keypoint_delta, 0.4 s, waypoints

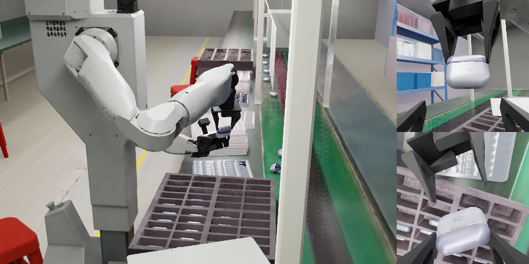R 98 592 1682, -5 97 24, 99 1 15, 55. L 82 657 1731, 38 -53 -76, -88 4 -47, 77. Camera 877, 0 34 94, 100 0 0

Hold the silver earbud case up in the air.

R500500500505499501496499500 L507468475504506498495507491
